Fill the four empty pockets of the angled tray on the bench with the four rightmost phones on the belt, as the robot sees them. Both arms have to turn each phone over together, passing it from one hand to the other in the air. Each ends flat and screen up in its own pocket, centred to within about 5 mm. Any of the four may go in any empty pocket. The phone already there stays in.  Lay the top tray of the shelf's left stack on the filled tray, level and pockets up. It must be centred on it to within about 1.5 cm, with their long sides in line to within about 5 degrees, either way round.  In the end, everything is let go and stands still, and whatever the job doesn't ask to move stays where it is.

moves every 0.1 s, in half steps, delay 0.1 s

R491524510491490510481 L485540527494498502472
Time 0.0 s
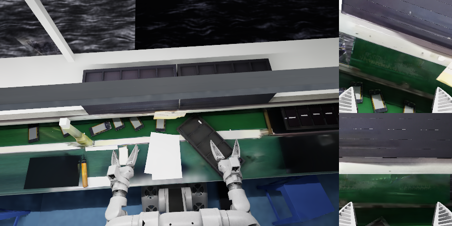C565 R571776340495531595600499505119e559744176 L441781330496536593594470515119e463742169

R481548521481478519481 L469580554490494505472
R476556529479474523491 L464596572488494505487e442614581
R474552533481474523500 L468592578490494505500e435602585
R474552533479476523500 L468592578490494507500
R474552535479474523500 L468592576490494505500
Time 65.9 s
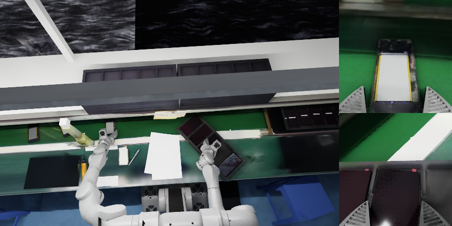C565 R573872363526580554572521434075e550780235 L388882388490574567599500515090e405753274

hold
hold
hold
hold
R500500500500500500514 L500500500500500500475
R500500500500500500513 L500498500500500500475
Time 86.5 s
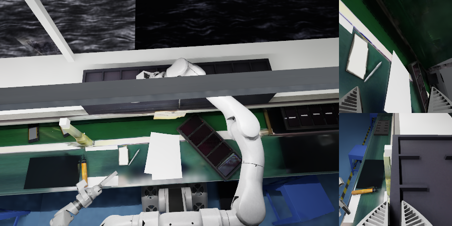C565 R450736379424564495493500600017e568704326 L413848308563534570547412501104e392744221

R500500500500500502484
R500500500500500500485
hold
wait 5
R501486486
R501470474
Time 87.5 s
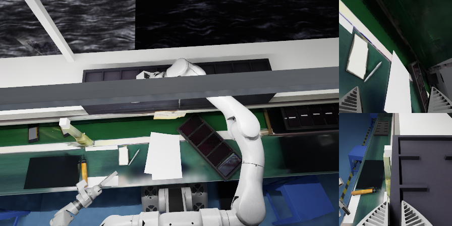C565 R450736379424564495493500600017e569704326 L413848308563534570547412501104e392744221

R501464444
R502468424
R508486396
R510498382
R513506371
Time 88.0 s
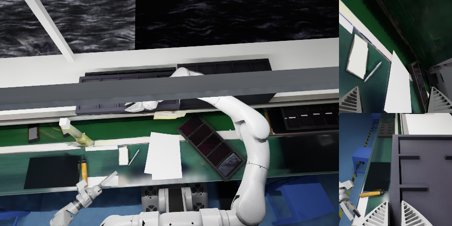C565 R450729361423564495493499600017e576704326 L413848308563534570547412501104e392744221

R511510368e520548493
R513520373e510552493
R513528375
R519546401
R524562423e547544481
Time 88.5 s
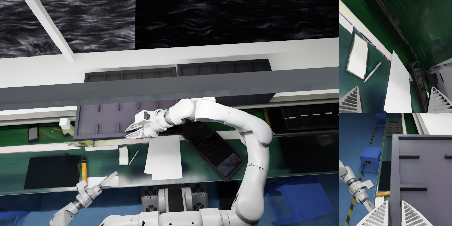C565 R453732330424564495493499600017e582715324 L413848308563534570547412501104e392744221

R532588456498502502490e574550468
R537600484500506502490
R542618496500506502490
R544626498
R546630495496504502490e582564424
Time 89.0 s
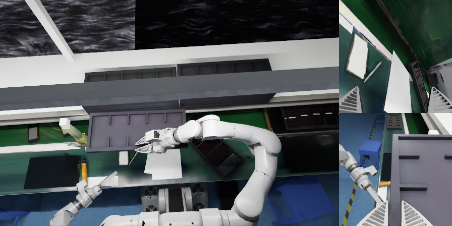C565 R462756323423564498495498600017e597729314 L413848308563534570547412501104e392744221

R546628495496504500490e574554420
R544624496498504502490
R544626494
R546624493496504502490
R548622499496506502490
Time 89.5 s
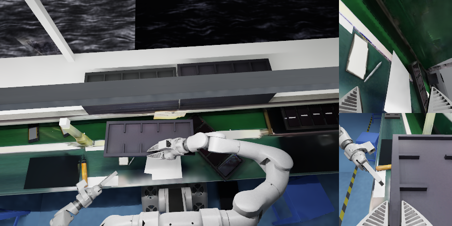C565 R473789323423564499498498600017e614742295 L413848308563534570547412501104e392744221

R560612505498512502490
R572604510498518502490e545516408
R589590521498526500490e549500403
R601586520496532500490
R611578526498536500490
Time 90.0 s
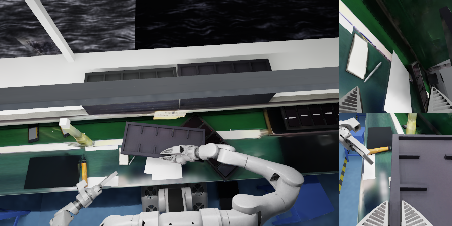C565 R490814327424564510512499599017e625745274 L413848308563534570547412501104e392744221

R616572532500538500490
R619570530500538502490
R619568528500538502490
R619568530500540500490
R616566532500540500490
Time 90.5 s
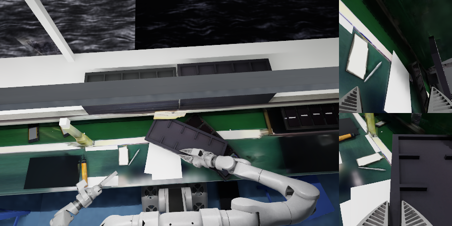C565 R518831336431563535544498590017e634736257 L413848308563534570547412501104e392744221

R615566530500538502490e504498458
R614564532500538502490e500510462
R600576511496534502490
R582576510498528502490
R553566515500520502490
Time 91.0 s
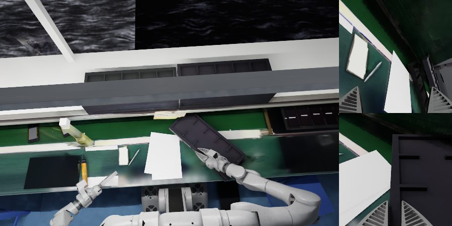C565 R546848344445563555569498572017e635736248 L413848308563534570547412501104e392744221

R534566510500514502490
R512536507502506502490
R500510504
R498496504
R498496502
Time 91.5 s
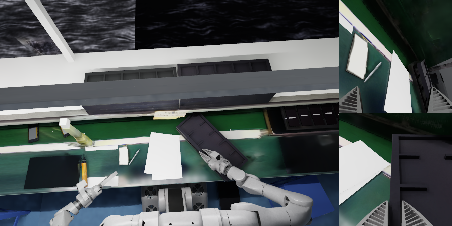C565 R552858346449563559575498566017e632743247 L413848308563534570547412501104e392744221

R498496502
R498496502
R498496502
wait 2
R500514504
R502532508
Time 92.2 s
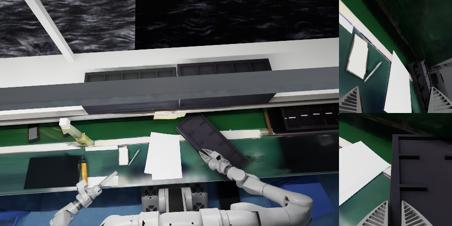C565 R552858346449562559575498566017e632744247 L413848308563534570547412501104e392744221

R502534508498500498490
R498528506
R500520504
R500516500
R500508500500500500524
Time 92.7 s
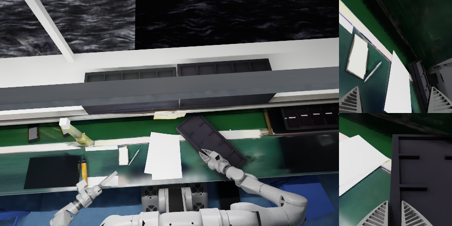C565 R552865347450563559575498567017e629749247 L413848308563534570547412501104e392744221

R498504500500500500524
R500498500500500500522e497506490
R502498500500500500505e499504490
R503498484
R503488486
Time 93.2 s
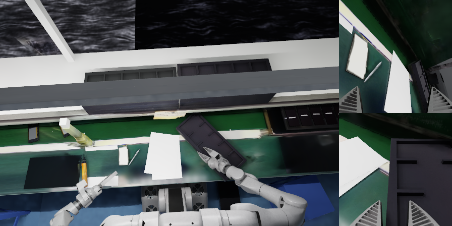C565 R552864348449562559575497567039e629749246 L413848308563534570547412501104e392744221

R515470483
R523458477
R534446466
R542438458
R551436449
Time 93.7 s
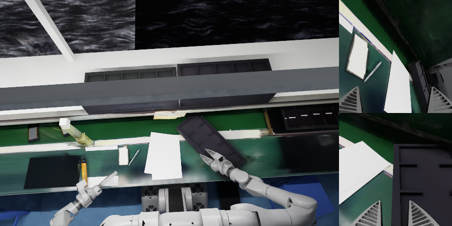C565 R556854342449562559574498567039e634739244 L413848308563534570547412501104e392744221

R553434445
R538472422492502500500e508446430
R531494414488500499500e505452444
R526502425488500499500e504460458
R518512435488500499500e504470472
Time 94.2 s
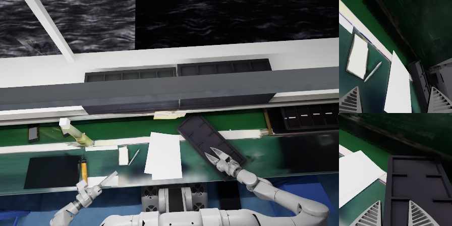C565 R562842341449560562575495566039e637729238 L413848308563534570547412501104e392744221

R511526443488502499500
R506524464492502500500
R503508490
R502504498
hold
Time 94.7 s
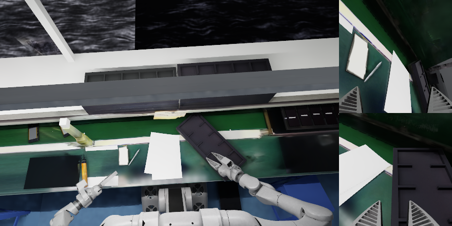C565 R563844334449563559575498566039e637726235 L413848308563534570547412501104e392744221

hold
hold
hold
hold
hold
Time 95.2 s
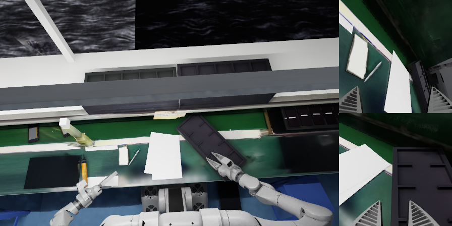C565 R563844334449563559575498566039e637726235 L413848308563534570547412501104e392744221

hold
hold
hold
hold
hold
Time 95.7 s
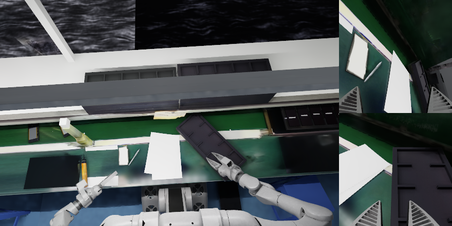C565 R563844334450563559575498566039e637726235 L413848308563534570547412501104e392744221

hold
hold
hold
